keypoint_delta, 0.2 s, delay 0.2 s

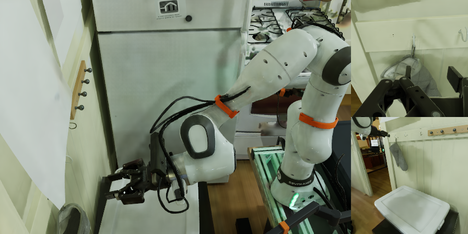R -178 761 592, -96 26 -7, -6 7 100, 60. Camera 1460, 0 65 76, 100 0 0

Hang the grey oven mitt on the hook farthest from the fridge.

done
